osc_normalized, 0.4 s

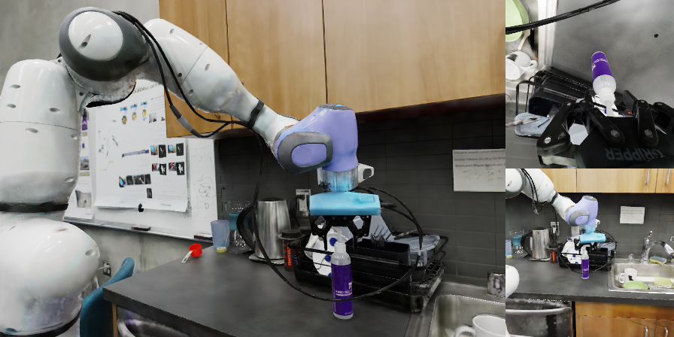R 541 -281 171, 31 13 -94, -36 93 1, 64. Camera -170 -551 387, 81 59 -2, 59 -81 -5

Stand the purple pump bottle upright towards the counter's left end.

[0.003, -0.001, -0.003, -0.005, -0.001, -0.004, 0.93]
